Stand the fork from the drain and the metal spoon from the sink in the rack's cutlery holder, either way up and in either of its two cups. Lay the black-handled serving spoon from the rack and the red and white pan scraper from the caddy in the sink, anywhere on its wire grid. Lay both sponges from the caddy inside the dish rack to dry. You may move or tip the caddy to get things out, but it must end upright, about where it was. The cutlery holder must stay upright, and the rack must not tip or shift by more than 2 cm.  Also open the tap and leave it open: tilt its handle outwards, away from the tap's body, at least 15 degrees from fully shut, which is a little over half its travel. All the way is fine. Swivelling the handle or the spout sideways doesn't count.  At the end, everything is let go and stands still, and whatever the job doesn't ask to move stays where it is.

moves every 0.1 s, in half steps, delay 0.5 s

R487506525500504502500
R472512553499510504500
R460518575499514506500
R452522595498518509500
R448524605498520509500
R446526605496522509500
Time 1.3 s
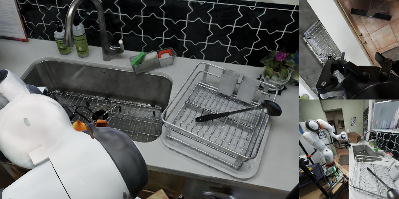C547 R423695384520597514431524432088e475582289

R444526605496522509494
R442526604496522511494
R442526604498522511500
R443528601498522511500
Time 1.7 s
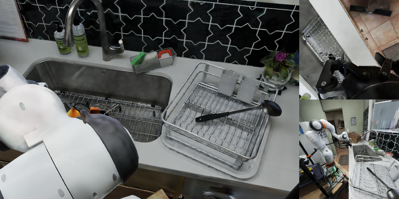C547 R418697393518597514427522435088e470582297

R443532601498522511500
R441532600498520511500
R440538598498520509488
R440540598498520509488
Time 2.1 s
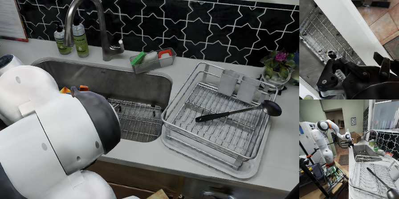C547 R411700406515598511421518442082e463584310

R440542596498522509491
R440548594498522511500
R441550592498522511500
R443552589500520510500
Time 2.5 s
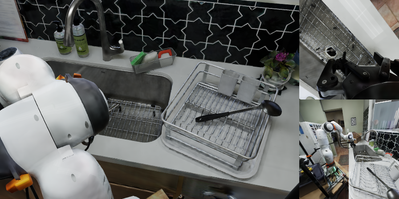C547 R404705418511599509416514448079e457588322

R443556589500520508500
R442558587500520508500
R442560585500520508500
R442562585500520508500
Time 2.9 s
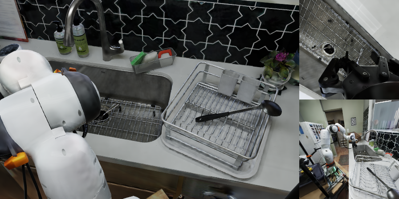C547 R396712428508599507411510456070e450595333

R443562583500518508500
R445560581500518508500
R456544564499514506500
R463536557499514506500
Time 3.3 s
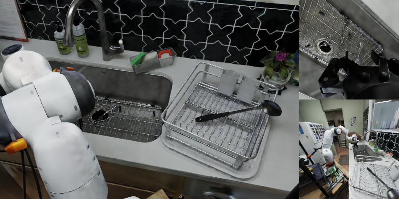C547 R389720438505600506408507463070e445604343

R467528550499512504500
R470522545499512504500
R473520540499510504500
R478518533498510502500
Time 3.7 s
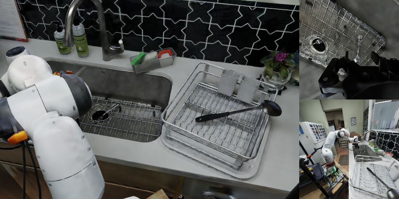C547 R383729447502600505405504469070e441614351

R481514528498510500500
R484510524496508501500
R484508522496508501500
R484508520496508501500
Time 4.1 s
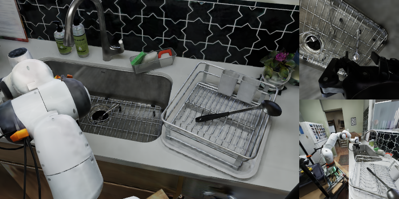C547 R379734452500600506404502472070e438621356

R486508519498508500500
R487504515498506500500
R490500510498506500500
R491496508
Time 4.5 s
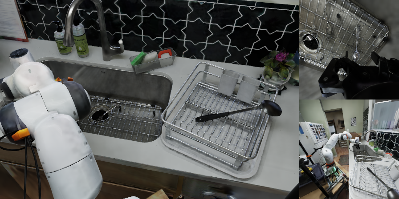C547 R377737455499600506403501474070e437625358

R493494506
R493494504
R495496503
R495498503
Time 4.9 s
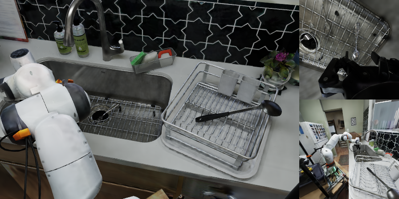C547 R376738457499600506403500475070e437628359

R496500503
hold
hold
hold
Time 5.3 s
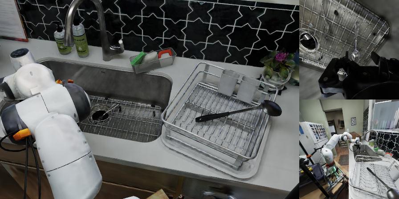C547 R375738457498600505403500476070e436628359

hold
hold
hold
hold
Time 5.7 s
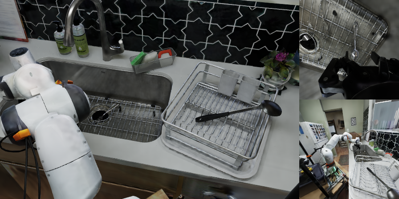C547 R375738457499600505403500477070e436629360

hold
R500524500496498499484
R500548500494498499484
R496566503492498500469
R495576507492496500478
R493580514489496498470
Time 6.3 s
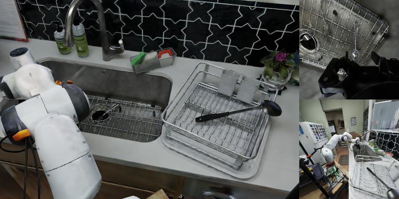C547 R375738458499600505403500478070e435630360

R489574518487496498477
R486566521488494500486
R484548522492494502495
R486540519497494505500
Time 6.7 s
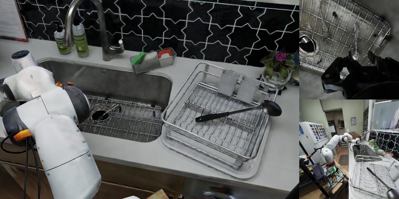C547 R375745457500600501402501478048e435635361

R487534515499494504500
R490530510499494504500
R493526507499494504500
R495522507499494504500
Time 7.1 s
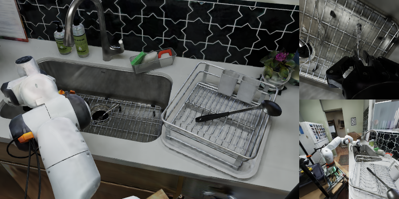C547 R375755457503600495402502479024e433646364

R495520507499494504500
R497520507499494504500
R497520507499494504500
R497516507499494504500
